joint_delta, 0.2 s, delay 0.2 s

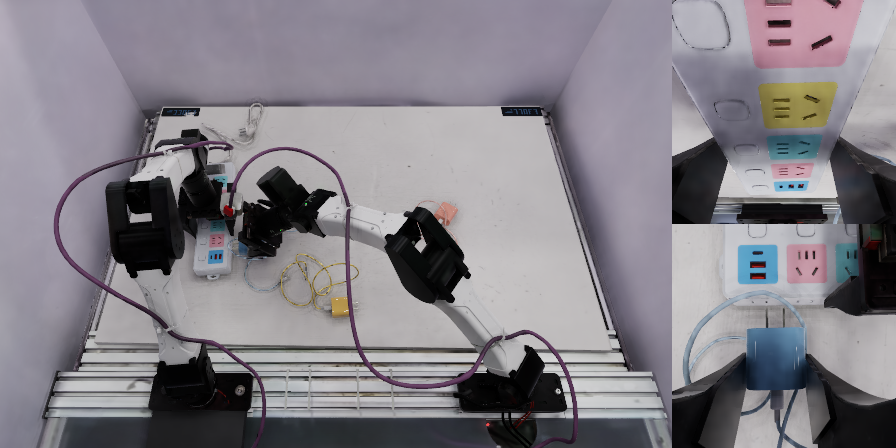R joints 53 141 114 -16 -32 -27, 313 232 60, -5 81 -58, 100 6 1, 43. L joints 5 122 91 -59 2 0, 364 331 33, 0 -3 -100, 8 -100 3, 80. Camera -179 11 962, 52 3 -86, 1 -100 -3

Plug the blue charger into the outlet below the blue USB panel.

R504503484507502506457 L500500500501500500483
